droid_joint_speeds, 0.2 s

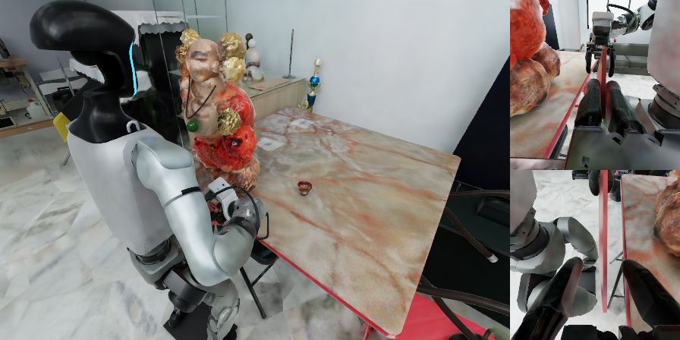R joints 17 -48 11 -20 12 -2 65, 134 -96 368, 3 84 -54, 100 -3 1, 51. L joints -18 59 -75 9 -46 -56 -44, 137 29 390, 0 -100 1, -100 0 -2, 5. Camera -192 -468 854, 67 46 -58, 57 -82 0

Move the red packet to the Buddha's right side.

[-0.02, 0.03, 0.04, -0.01, -0.03, 0.03, -0.03, 0.36, -0.02, -0.01, -0.01, 0.02, -0.02, -0.01, -0.02, 1.00]
